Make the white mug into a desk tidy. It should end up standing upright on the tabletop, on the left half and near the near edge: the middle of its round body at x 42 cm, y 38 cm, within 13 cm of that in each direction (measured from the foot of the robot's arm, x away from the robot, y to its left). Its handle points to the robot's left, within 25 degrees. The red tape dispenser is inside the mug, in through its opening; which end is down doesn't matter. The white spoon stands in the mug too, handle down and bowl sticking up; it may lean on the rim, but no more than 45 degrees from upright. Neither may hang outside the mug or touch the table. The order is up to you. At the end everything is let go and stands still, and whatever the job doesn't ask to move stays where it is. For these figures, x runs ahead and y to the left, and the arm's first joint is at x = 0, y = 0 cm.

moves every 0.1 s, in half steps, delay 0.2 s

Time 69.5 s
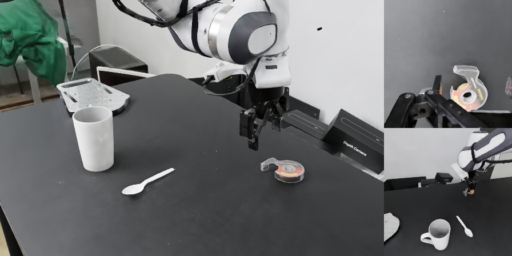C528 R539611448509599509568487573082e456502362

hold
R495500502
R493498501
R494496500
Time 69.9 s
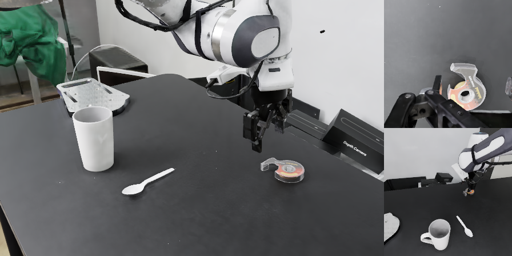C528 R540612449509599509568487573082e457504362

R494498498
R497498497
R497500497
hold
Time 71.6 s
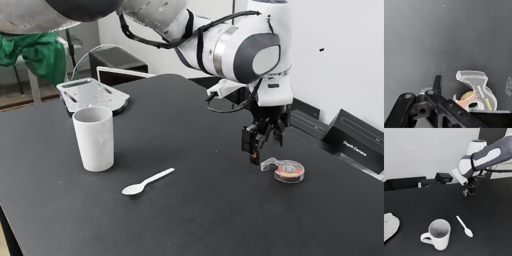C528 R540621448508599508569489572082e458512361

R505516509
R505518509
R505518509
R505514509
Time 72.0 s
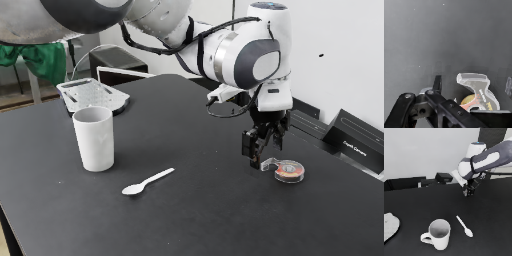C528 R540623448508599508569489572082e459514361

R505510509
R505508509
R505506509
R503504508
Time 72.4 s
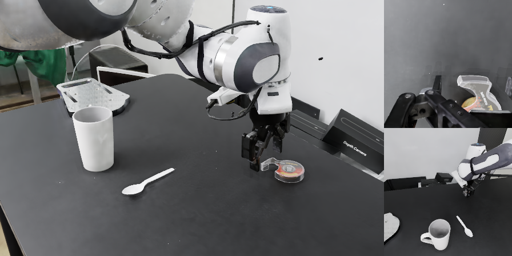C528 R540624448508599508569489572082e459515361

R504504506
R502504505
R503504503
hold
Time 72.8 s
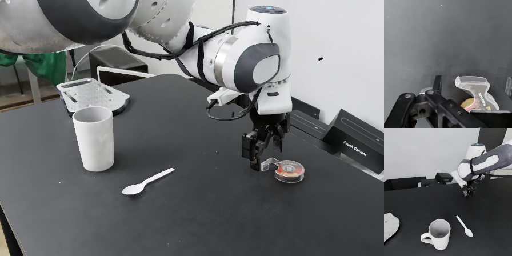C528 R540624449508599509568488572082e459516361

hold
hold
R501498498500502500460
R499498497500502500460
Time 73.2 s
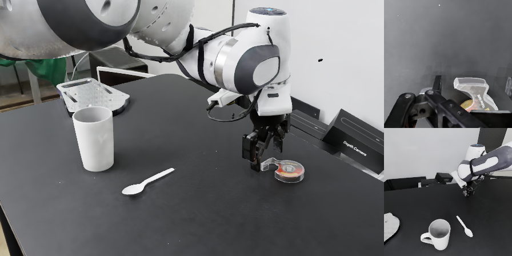C528 R541625449509599509568488572080e459517361

R499498497500502500460
R499498497500500500460
R499498497500500500460
R499498497500500500460
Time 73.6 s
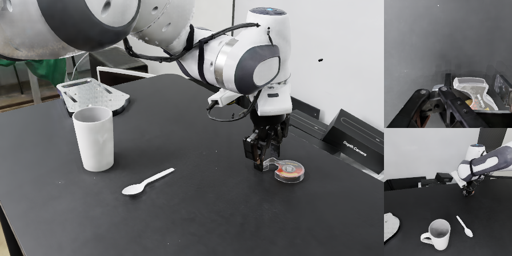C528 R541625449509599509569488571045e459517361

R499498497500500500460
R499498497500500500460
R499498497500500500460
hold
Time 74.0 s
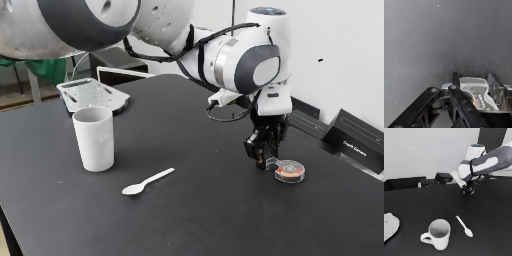C528 R541625449509599509569488571041e459517361

hold
hold
hold
hold
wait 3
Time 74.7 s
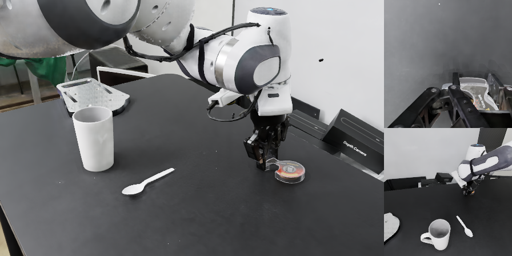C528 R541625449508599509569488571041e459517361

R498500504
R498500504
hold
hold
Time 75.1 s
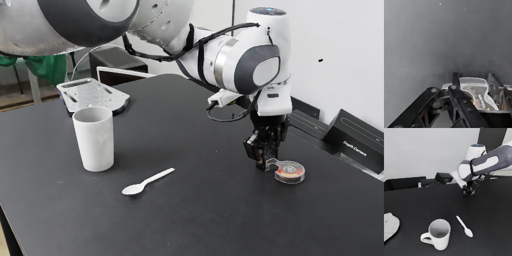C528 R540625449509599509569488571041e459516361

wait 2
R503472508501498503490
R506446518505496504490
R495414517507494514490
R481392514507490525490
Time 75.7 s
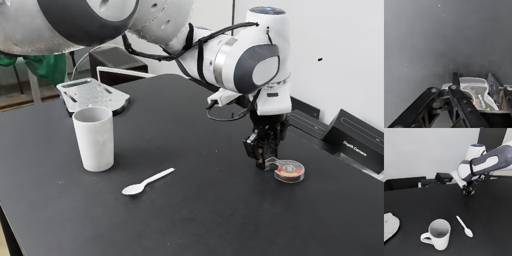C528 R541623450509599510569487571041e459515361

R455378503508486538490
R435368494509482547490
R414370488508480553490
R400374484509480556490
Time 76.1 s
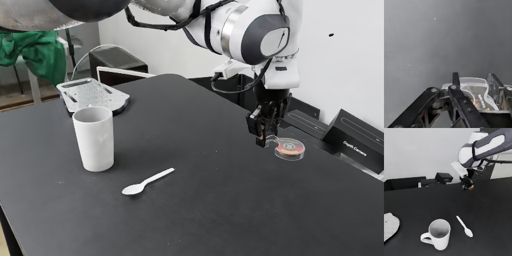C528 R538606452496599514566492574041e461507359

R387384485512480555490
R381392485513480553490
R374400486514480554490
R370404485514480554490
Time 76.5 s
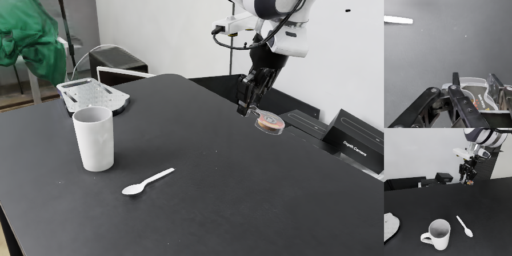C528 R520586452466592518558506581041e463494355

R382418485515484547490
R398430485515486541490
R408440486512488538490
R439458485509492525490
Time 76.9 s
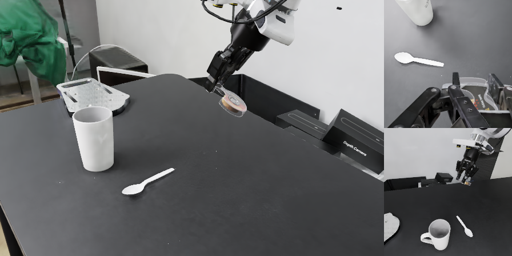C528 R504576452447582520550512586041e463488353

R441460486509492525490
R436460488512492529490
R422454489515492532490
R446462488511494524490
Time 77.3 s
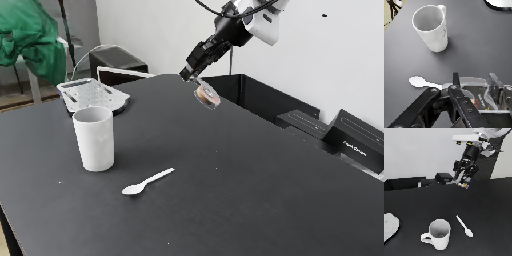C528 R490570453434572521544514589041e463483351

R445464486511494524490
R438462487511494526490
R425460488514494530490
R448468489510496524490
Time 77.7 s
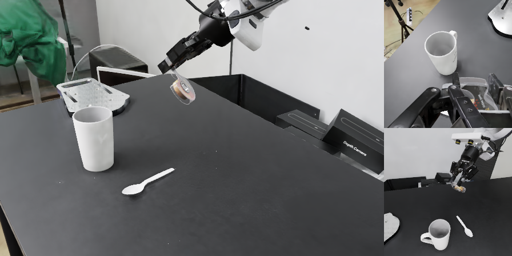C528 R481567453426563522539514591041e463480349

R446472490511496524490
R439472490513496527490
R426472491515494530490
R420478490517494531490
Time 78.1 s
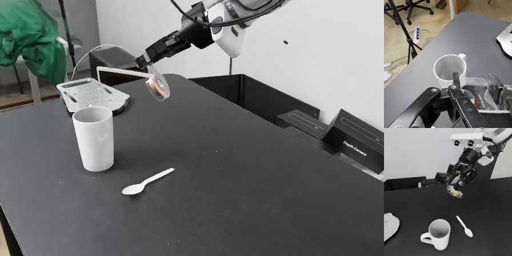C528 R469564453418552523535514593041e462478348

R419484492519496532490
R425486492517496531490
R451486493514498523490
R466490494513500521490
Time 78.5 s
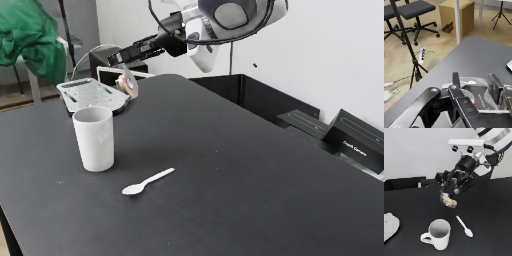C528 R454564453410537524530512595041e462477348

R477490499512500518490
R481494499512500518490
R486496503510500517490
R492496503509500515490
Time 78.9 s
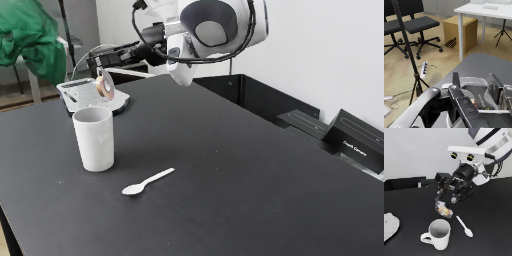C528 R445564451407527524527510596041e462478348

R498496506507500514490
R501496507508502512490
R505494509508502512490
R506494507508502512490
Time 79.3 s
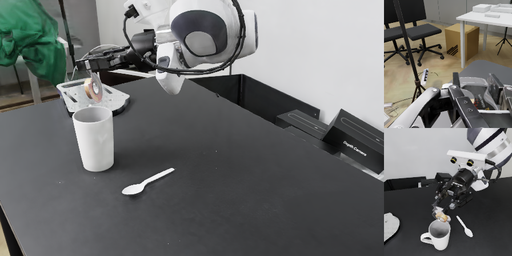C528 R441565451406523524526509596041e462478348

R508494508508502512490
R512494507507502509490
R518492508505502509490
R522492509506502507490
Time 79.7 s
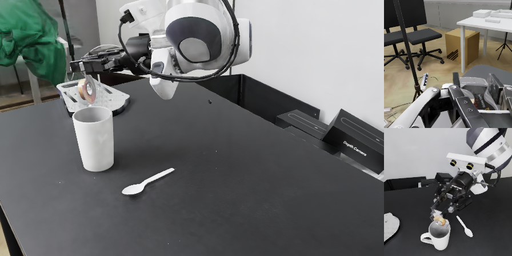C528 R438566451405520524526508596041e463479348

R524490510506502507490
R524490510506502507490
R525490508504502506490
R522492509505500504490
R518496510
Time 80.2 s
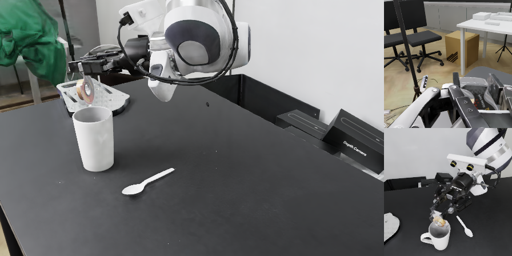C528 R439565451405518525526508596041e463480348

R510498508
R501502507
R498502504
hold
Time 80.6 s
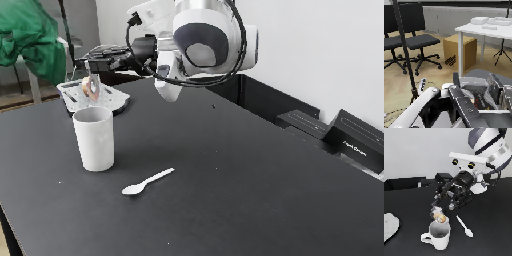C528 R441564452405516526527506596041e465481348

R499502497
R498502495
R498504495
R498502495
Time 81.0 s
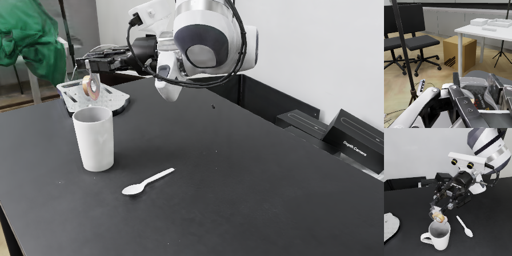C528 R441564453405515525527506596041e465482348

R497502497
hold
hold
hold
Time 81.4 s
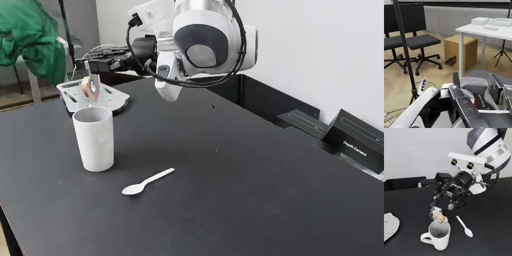C528 R441565452404516525526506596041e465482348

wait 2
R503530499
R503560499
R500562500
R500576506
R500580511
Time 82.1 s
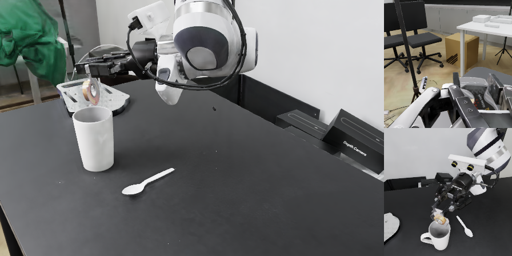C528 R441570451404517524525508596041e465485349

R503580514
R503562514504502500490
R505554515506502500490
R505548513507502499490
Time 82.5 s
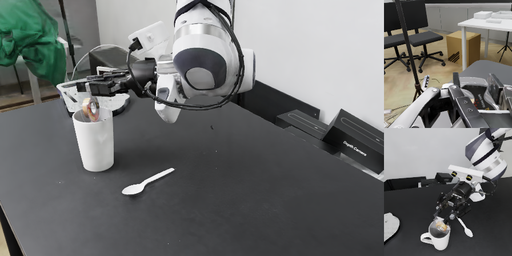C528 R440578451404516524525510596041e466490351

R506548511505502498490
R504546510505502498490
R502544510505502498490
R502540510505502498490
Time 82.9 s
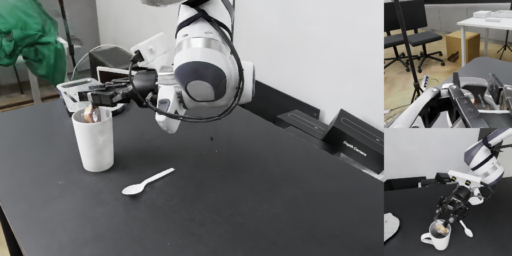C528 R441582451404516524526510596041e466493352

R502538510506500496490
R503538508506500496490
R503536508505500498490
R503530508507502499490
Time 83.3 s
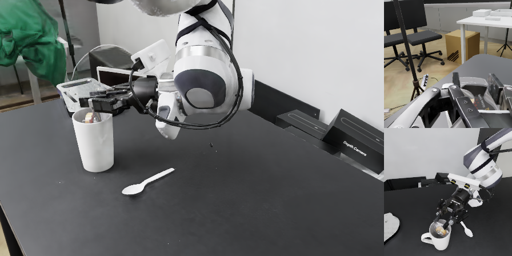C528 R441585451404516524526510596041e467496353

R501526507507502499490
R502520505507502499490
R501518507505502498490
R503516508
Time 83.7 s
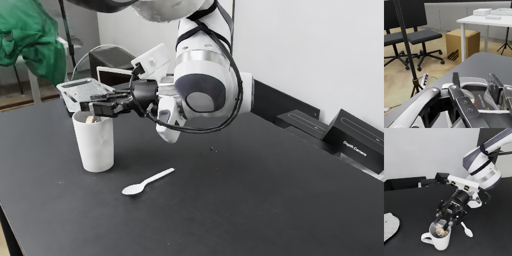C528 R441587451404516524526509596041e467498353

R501516507
R502514505
R500510504
R500504504
R500500504
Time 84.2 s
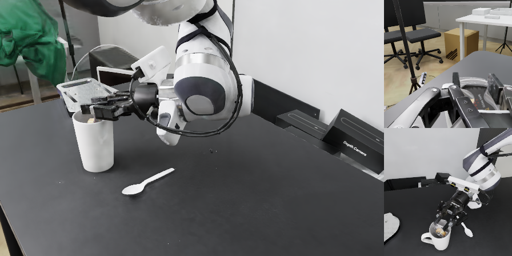C528 R441590452405517525526507596041e467499353

R500496504
R498496504
R499496502
hold
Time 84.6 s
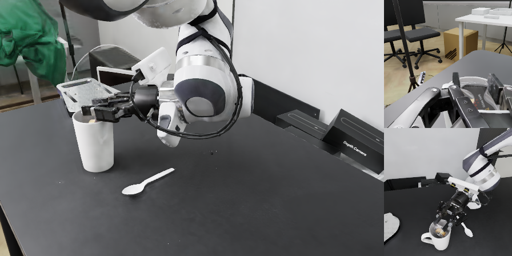C528 R441590452405517525526507596041e467499353

R500496500499500502514
R500498500499500502509
R500498500499500502509
hold
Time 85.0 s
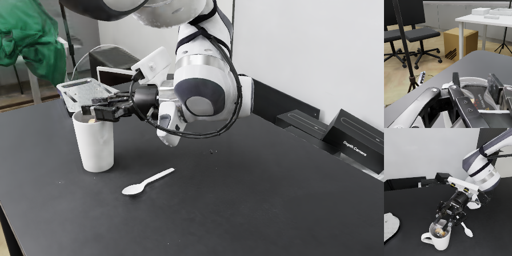C528 R441589452405517525526507596047e467499353

hold
hold
hold
hold
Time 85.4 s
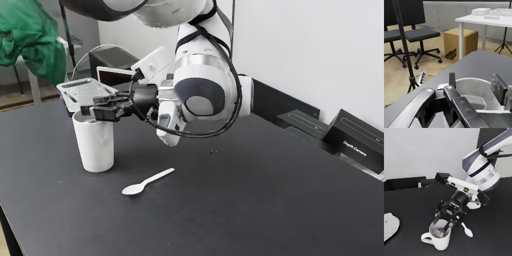C528 R441589452405516525527507596050e467499353

hold
R501496498
R501496498
R501496498
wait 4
R506478496
R515460495
R523446492502500496500
R527438487502500494500
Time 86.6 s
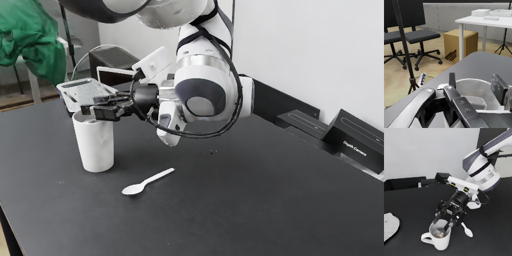C528 R442587452404515525526507596050e467498353

R526444480504500484500
R522452474507498479500
R517470464511496468500
R516486457516496457500
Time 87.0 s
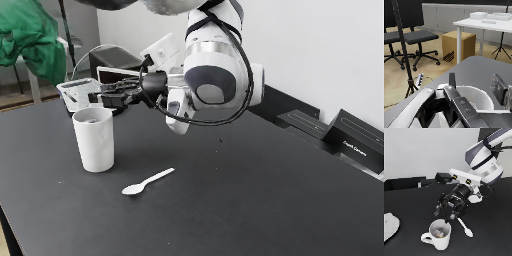C528 R447580453405517526527504596050e468494351

R516504450520496448500
R519510445523496445500
R518516440522492442522
R519520439523490440522
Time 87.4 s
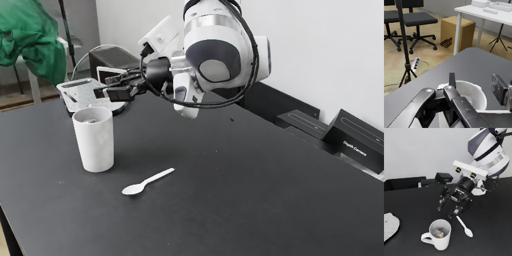C528 R451579449410534526524489596051e465483348

R518524440521488439519
R518526442521488439510
R518528442521486439500
R518528442521484439500
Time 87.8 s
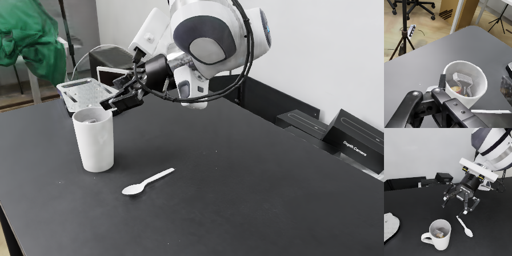C528 R454582445418551527517476596072e461473346

R518528440519482439500
R519528443518480440500
R519528443517478440500
R521530444515478439500
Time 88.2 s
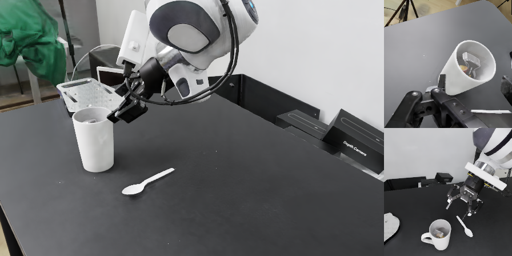C528 R457587442432568528503464593072e456465344

R521530446514476441500
R521528446512476440500
R520528448511474442500
R522526448509474441500
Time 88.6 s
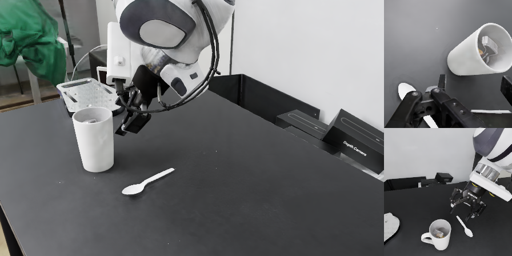C528 R460594438451583528482460590072e449460343

R522526448508472440500
R523526449507470442500
R523526451505470441500
R524524454502470442500
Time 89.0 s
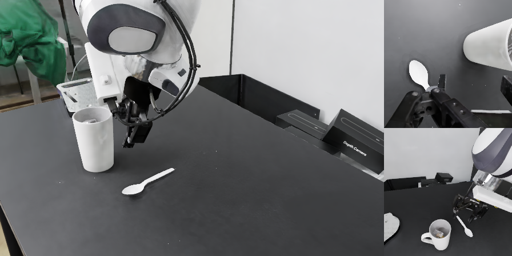C528 R463600434471592526462464585072e444458345

R523524455502470442500
R522524457500468444500
R521522461499470445500
R521522465499472452500
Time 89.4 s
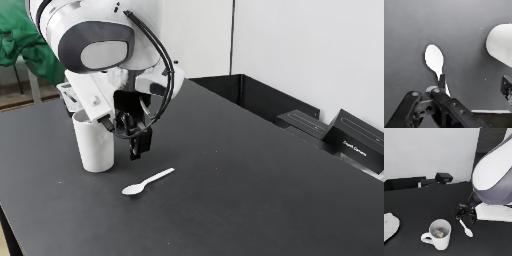C528 R465605431490596525446474580072e439458348

R518518473498478458500
R516512478499484471500
R518508482498488473500
R520506482497488475500
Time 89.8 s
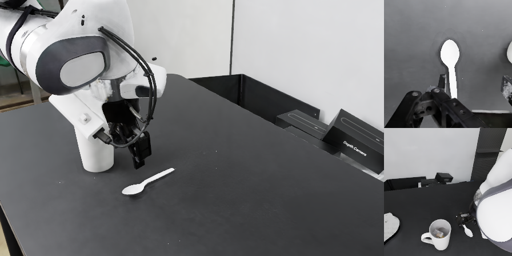C528 R466609429505597523433486573072e432459352

R520508482498488473500
R516510483499486471500
R513508484500488474500
R511504485500492480500
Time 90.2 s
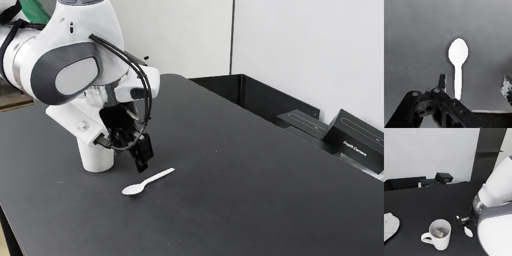C528 R467611428513597522429494570072e427461355

R512498488501494487500
R514492488502496490500
R515488489501496492500
R514488488501496492500
